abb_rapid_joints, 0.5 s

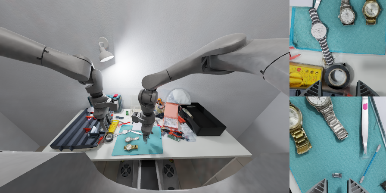R joints 22 -13 -119 -104 132 -58 -28, 98 10 53, 0 0 -100, 93 -37 0, 26. L joints -59 56 155 -131 -50 48 -43, 130 269 139, 0 0 -100, -100 -4 0, 48. Base. Camera -238 24 585, 86 0 -50, 0 -100 0
T_ROB_R: MoveAbsJ [21.5,-12.6,-119.5,-104.0,131.9,-57.7,-27.8], vmax, fine, tool0;
T_ROB_R: g_MoveTo 26.4;
T_ROB_L: MoveAbsJ [-58.9,55.6,154.8,-130.7,-49.8,47.6,-42.7], vmax, fine, tool0;
T_ROB_L: g_MoveTo 48.0;
Set_base [0.0,0.0,0.0];

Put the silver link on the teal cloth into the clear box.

T_ROB_R: MoveAbsJ [20.4,-12.2,-120.2,-103.4,132.2,-56.5,-28.5], vmax, fine, tool0;
T_ROB_L: g_MoveTo 49.4;
Set_base [-0.2,-0.2,0.0];
